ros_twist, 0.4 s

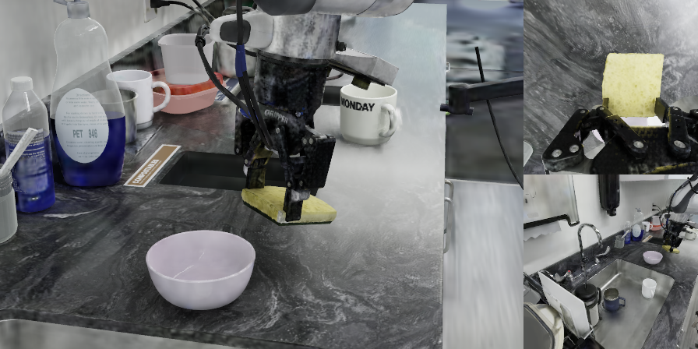R 471 -253 93, 11 10 -99, -75 66 -2, 66. Camera 316 518 448, 20 -91 -38, -98 -21 0

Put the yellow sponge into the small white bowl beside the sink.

twist: {linear: {x: 0.148, y: 0.126, z: 0.014}, angular: {x: 0.36, y: -0.30, z: 0.00}}
gripper: {position: 0.040}
